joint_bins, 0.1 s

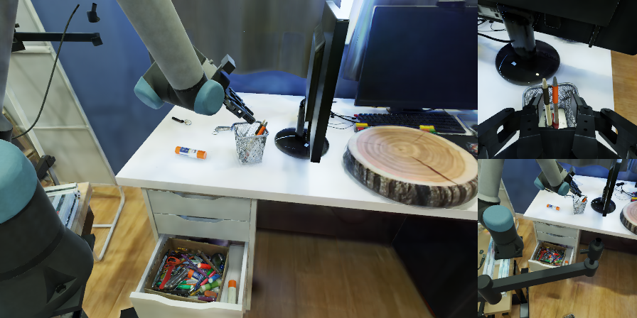R joints -141 -61 123 -184 -125 39, 460 357 157, 70 -18 -69, -20 -98 5, 38. Camera 237 -313 490, 23 79 -57, 96 -27 1

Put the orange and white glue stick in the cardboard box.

128 126 128 130 128 128 133
